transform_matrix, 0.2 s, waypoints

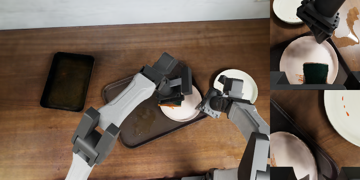R 290 -266 29, 41 14 -90, -47 -81 -34, 26. L 331 -133 92, -9 -62 -78, -99 12 2, 36. Camera 50 33 926, 36 -4 -93, -7 -100 1
right matrix: 0.781 -0.471 0.410 0.290 -0.566 -0.812 0.144 -0.266 0.265 -0.344 -0.901 0.029; gripper: 0.026
left matrix: -0.081 -0.992 -0.093 0.331 -0.775 0.122 -0.621 -0.133 0.627 0.022 -0.778 0.092; gripper: 0.036

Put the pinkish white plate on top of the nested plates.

right matrix: 0.776 -0.484 0.404 0.296 -0.573 -0.809 0.130 -0.265 0.264 -0.332 -0.905 0.014; gripper: 0.028
left matrix: -0.081 -0.992 -0.093 0.331 -0.775 0.122 -0.620 -0.133 0.627 0.022 -0.779 0.091; gripper: 0.000
